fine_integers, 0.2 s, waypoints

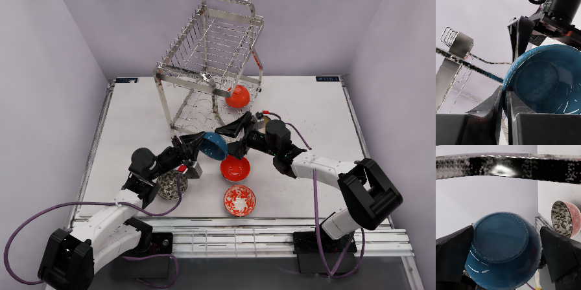R 292 33 225, 48 86 -17, -11 -13 -99, 85. L 263 90 283, 46 -88 13, -44 -35 -83, 7. Camera -177 25 969, 51 2 -86, 0 -100 -3
29153,3258,22499,-16904,4669,-3515,8490,26258,8996,28288,10220,-17433,23000,664

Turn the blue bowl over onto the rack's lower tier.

29138,4122,23335,-16812,4304,-3439,8536,26265,8999,28281,10224,-17434,22998,0
